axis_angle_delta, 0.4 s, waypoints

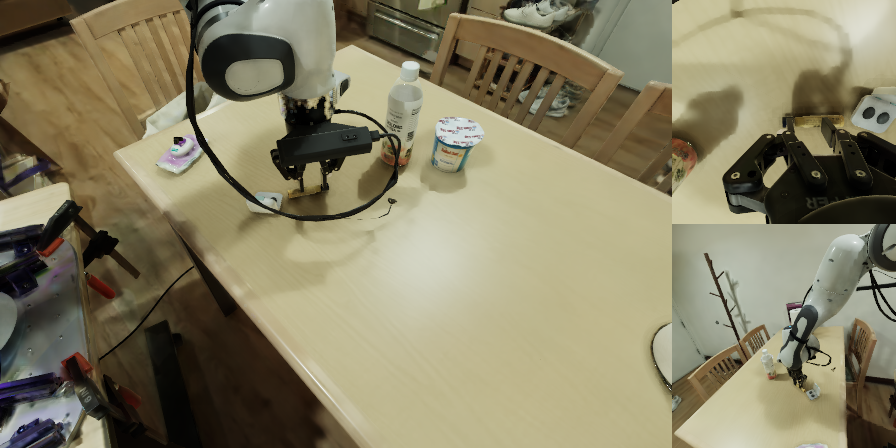R 567 30 26, 2 3 -100, -97 25 -1, 40. Camera 359 -421 516, 31 54 -78, 87 -50 0

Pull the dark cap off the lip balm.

position: 0.7 -0.3 1.5; rotation: -0.93 -0.36 0.02 2.7; gripper: 5.0
